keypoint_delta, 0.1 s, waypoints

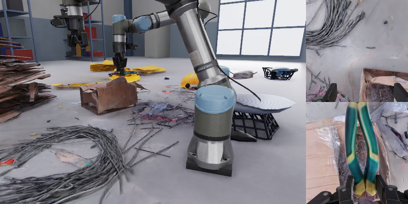R -201 157 1271, 0 100 0, 62 0 -78, 39. L -356 48 1018, 1 100 0, -73 1 68, 87. Camera 377, 0 26 96, 100 0 0

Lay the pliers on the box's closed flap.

R415537530524500468479500531 L500499500497500503503500496
